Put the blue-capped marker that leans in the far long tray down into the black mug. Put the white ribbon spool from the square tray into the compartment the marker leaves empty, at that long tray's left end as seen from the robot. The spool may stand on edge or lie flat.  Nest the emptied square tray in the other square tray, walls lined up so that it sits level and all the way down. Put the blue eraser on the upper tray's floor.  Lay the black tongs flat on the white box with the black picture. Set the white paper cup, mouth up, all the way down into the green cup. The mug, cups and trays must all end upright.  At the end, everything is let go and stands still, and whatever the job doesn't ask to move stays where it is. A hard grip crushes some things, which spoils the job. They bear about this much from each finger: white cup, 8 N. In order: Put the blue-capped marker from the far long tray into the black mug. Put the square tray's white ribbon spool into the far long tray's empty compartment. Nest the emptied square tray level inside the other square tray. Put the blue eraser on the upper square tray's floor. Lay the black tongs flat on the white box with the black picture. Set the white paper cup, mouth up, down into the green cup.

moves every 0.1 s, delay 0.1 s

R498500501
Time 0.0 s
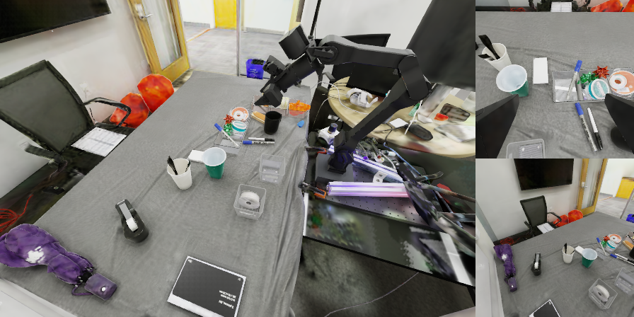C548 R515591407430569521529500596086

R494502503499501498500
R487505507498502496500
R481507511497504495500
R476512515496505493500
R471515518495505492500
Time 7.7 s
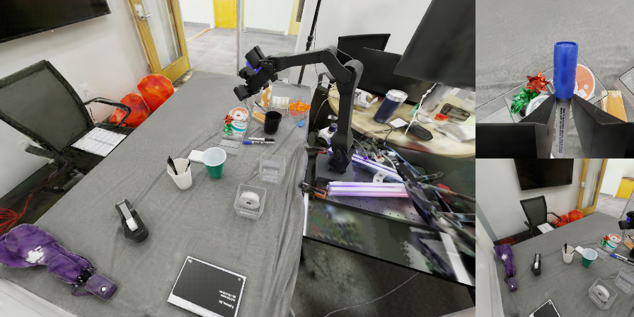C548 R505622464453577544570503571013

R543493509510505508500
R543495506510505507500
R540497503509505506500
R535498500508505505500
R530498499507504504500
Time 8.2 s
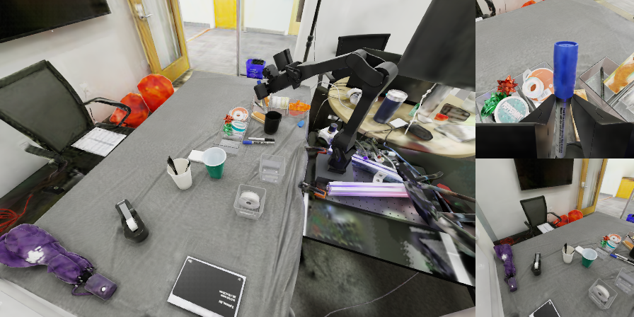C548 R526618468449562560577501564013

R524500498506503503500
R518500498505502502500
R510500499503502501500
R504499500
hold
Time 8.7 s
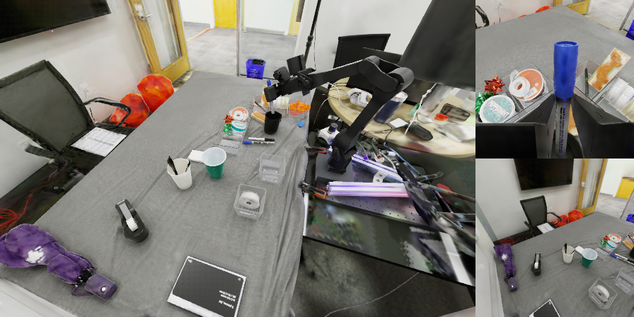C548 R535618467449555567579499561013

hold
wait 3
R500505499
R501512499
R501516498
R501516499
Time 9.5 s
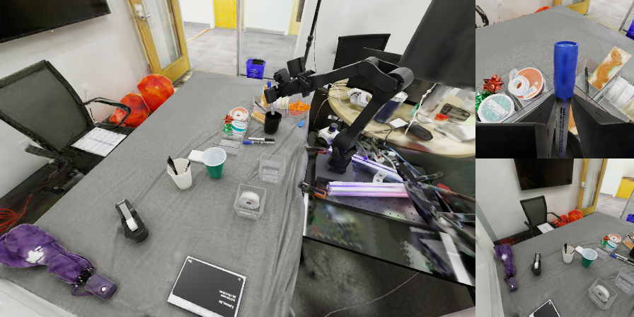C548 R536620467449554567579499561013

R501516498
R501515499
R501517499
R500516498
R501509499
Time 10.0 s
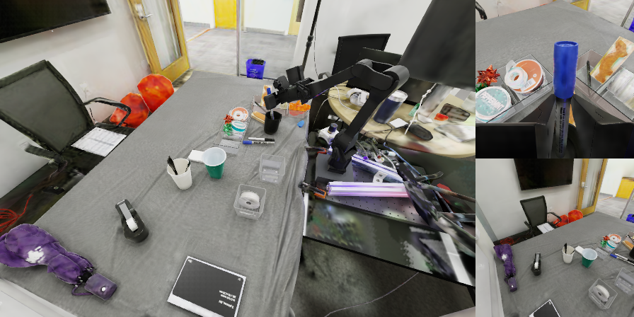C548 R536627466449554567579499561013

R501510499
R501513499
R501516499
R501516499
R501516498
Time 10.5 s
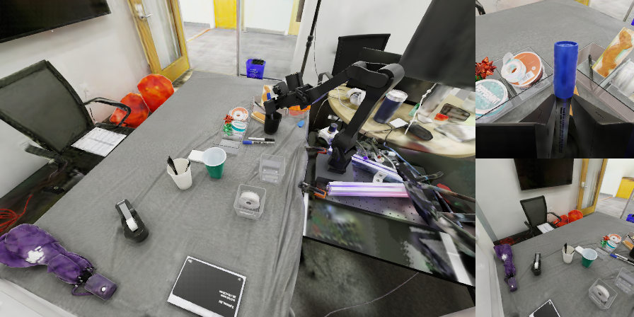C548 R536634465449554567579499561013

R501514499
R501510499
R501507499
R501504499500500500529
R501504500499500500529
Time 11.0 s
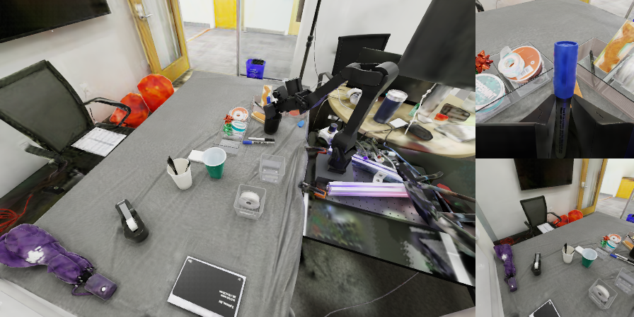C548 R537638465449554567579499561018

R500503500499500500518
hold
hold
hold
R502495498
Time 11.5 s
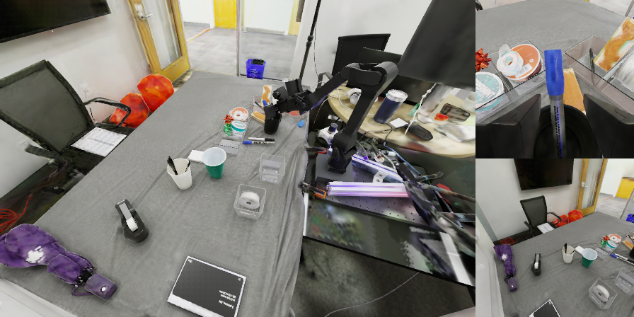C548 R537639465450554567580499560042

R504490495
R504486494
R504487494
R504486495
R504486494
